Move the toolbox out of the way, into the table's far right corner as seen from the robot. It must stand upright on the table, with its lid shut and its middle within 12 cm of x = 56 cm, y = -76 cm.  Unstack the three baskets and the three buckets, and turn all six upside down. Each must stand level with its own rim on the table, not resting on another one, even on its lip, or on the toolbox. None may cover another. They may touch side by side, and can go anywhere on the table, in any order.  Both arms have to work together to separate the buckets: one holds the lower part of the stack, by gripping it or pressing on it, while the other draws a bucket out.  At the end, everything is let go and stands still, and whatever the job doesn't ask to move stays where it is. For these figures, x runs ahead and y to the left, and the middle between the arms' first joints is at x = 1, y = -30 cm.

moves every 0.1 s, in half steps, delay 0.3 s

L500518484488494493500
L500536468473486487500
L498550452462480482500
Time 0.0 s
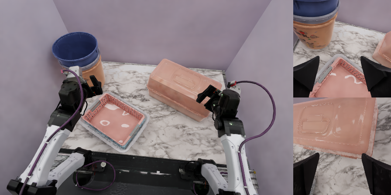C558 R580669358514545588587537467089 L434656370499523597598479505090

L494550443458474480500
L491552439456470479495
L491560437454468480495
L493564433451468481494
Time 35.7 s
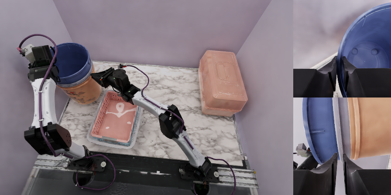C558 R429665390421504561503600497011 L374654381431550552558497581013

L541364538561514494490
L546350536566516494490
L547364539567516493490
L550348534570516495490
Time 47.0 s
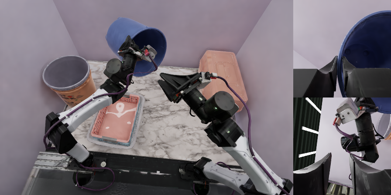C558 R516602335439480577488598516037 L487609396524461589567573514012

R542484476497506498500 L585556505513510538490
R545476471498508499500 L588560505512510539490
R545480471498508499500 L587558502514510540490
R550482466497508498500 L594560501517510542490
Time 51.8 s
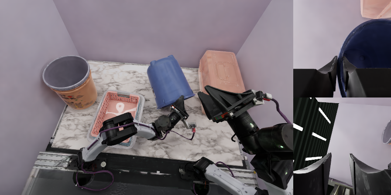C558 R542589314451472582485596523037 L553679364567474569511596525013

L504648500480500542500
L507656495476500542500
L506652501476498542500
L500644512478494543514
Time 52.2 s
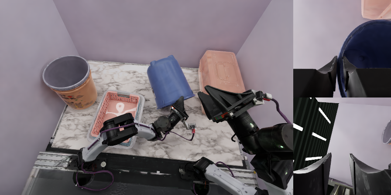C558 R542589314451472582485596523037 L554680362568473568513596525014

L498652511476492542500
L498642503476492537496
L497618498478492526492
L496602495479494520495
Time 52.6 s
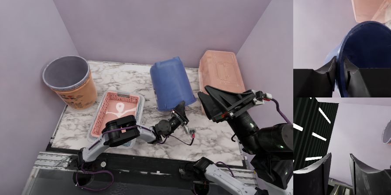C558 R542589314451472582485596523037 L556688359571479567509597521022

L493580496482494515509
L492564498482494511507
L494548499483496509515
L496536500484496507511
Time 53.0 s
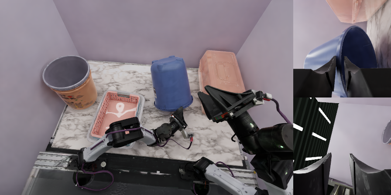C558 R542589314451472582485596523037 L556704359571492570501599510020

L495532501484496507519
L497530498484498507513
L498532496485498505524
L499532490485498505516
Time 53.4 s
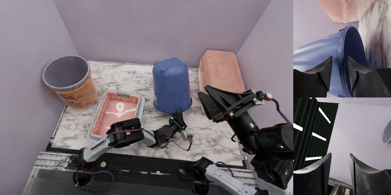C558 R542589314451472582485596523037 L556708358571497571501600502038

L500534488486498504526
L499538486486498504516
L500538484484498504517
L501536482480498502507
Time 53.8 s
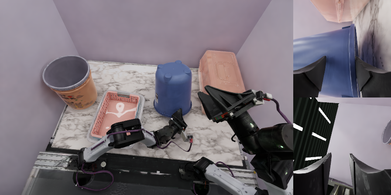C558 R542589314451472582485596523037 L556712357571502571503600495066

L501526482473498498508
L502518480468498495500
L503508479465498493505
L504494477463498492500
